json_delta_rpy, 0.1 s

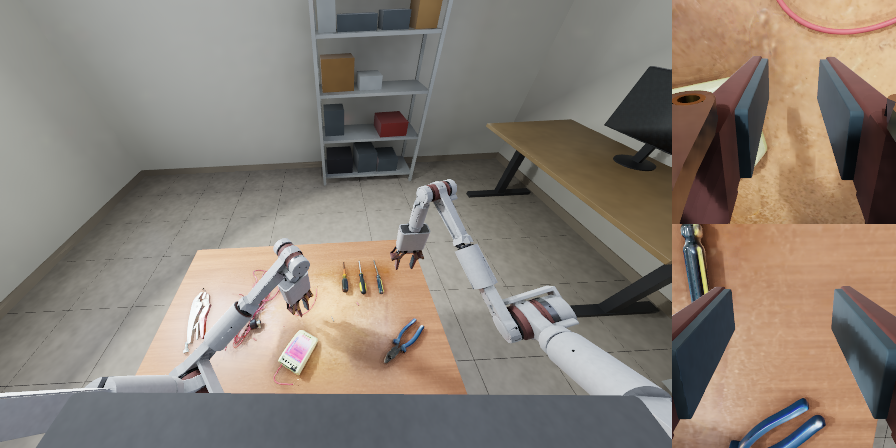R 596 -217 129, 0 -1 -100, 4 -100 1, 45. L 459 139 76, -2 -2 -100, 76 -65 -1, 23. Base. Camera 114 0 816, 71 3 -70, 1 -100 -3

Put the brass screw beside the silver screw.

{"right": {"grip": 0.59}, "left": {"position": {"x": 1.2, "y": 47.0, "z": -4.8}, "rotation": {"roll": -0.5, "pitch": 0.6, "yaw": 3.4}, "grip": 0.31}, "base": {"forward": 0.0, "left": 0.0, "turn_left": -0.1}}
